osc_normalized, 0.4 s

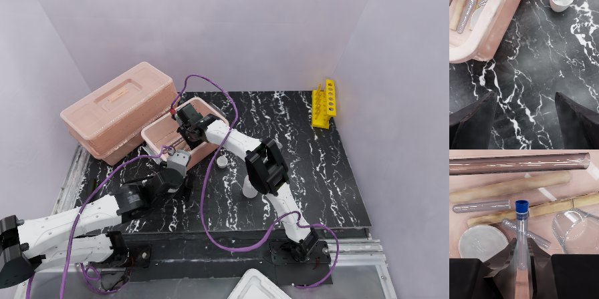R 409 79 66, 43 36 -83, 65 -76 0, 10. L 207 91 141, 75 -32 -58, -39 -92 0, 66. Camera -153 -28 897, 54 -3 -84, -2 -100 2

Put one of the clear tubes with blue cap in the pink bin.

[0.000, -0.002, -0.077, 0.001, 0.000, -0.002, 1.00, 0.000, 0.000, 0.000, 0.000, 0.000, 0.000, -0.43]
